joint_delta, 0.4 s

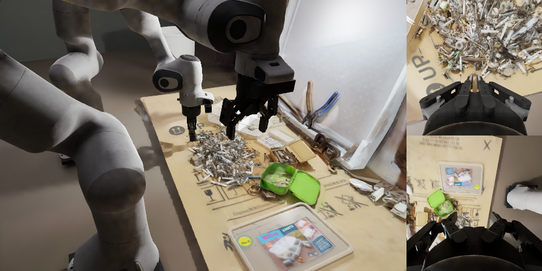R joints 0 -39 0 -153 0 112 45, 329 -303 302, -3 1 -100, -100 1 3, 85. L joints -32 7 4 -155 -1 162 -48, 363 114 49, 1 0 -100, -41 -91 -1, 11. Camera -20 -766 647, 38 76 -53, 90 -44 0

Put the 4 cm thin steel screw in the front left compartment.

L503547494519495521518501
